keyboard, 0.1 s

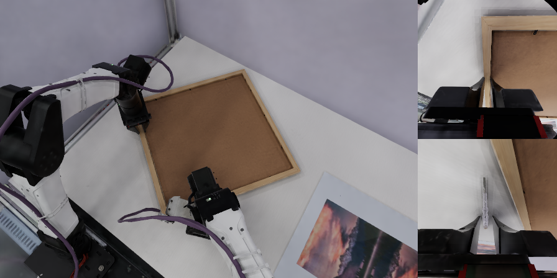R 31 742 111, -10 99 3, 22 -1 98, 31. L -213 731 409, -9 98 18, 94 2 35, 15. Camera 756, 0 89 45, 100 0 0

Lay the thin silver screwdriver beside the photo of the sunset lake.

R> x5 L> x15
